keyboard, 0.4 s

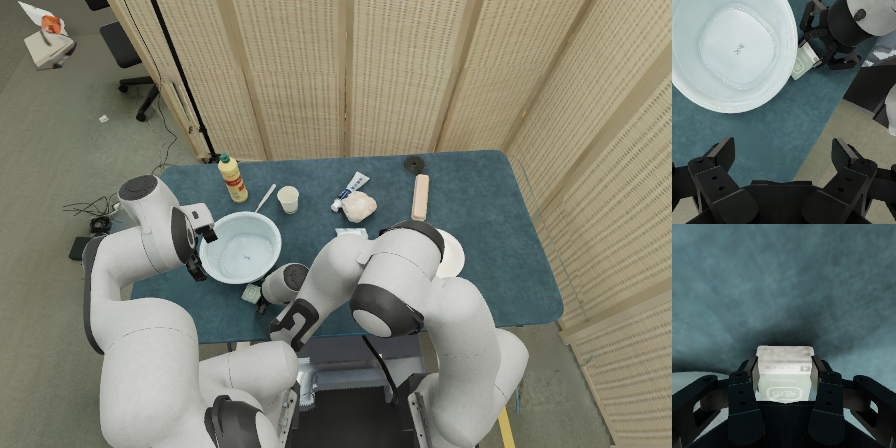R -237 1112 396, -43 89 17, -35 1 -94, 43. L -359 855 394, 0 100 0, 50 0 -87, 85. Camera 1141, 0 86 51, 100 0 0

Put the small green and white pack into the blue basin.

R> d3 r5 s9 x40
